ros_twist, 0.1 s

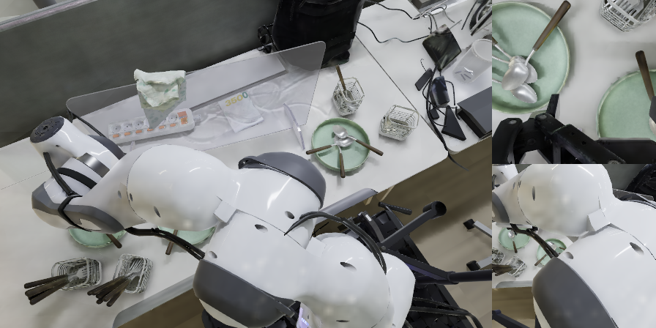R 484 377 191, -23 0 -97, 3 100 -1, 89. Camera 138 173 1039, 34 -17 -92, -45 -89 0

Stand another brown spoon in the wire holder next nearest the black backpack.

twist: {linear: {x: 0.018, y: 0.119, z: -0.012}, angular: {x: 0.01, y: -0.15, z: 0.42}}
gripper: {position: 0.089}
